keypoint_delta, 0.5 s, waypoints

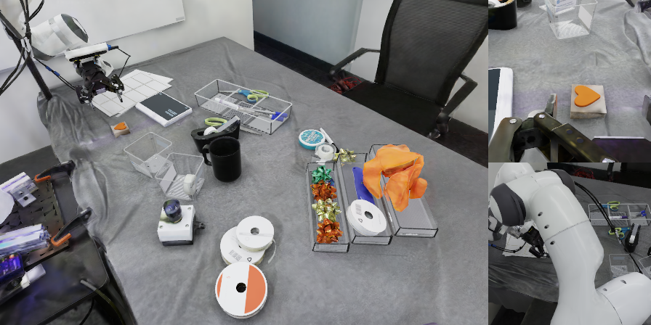R -486 531 890, 49 43 -76, -84 0 -54, 87. Camera 611, -4 68 74, 100 6 0

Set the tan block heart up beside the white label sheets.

R532560457495497493500497502
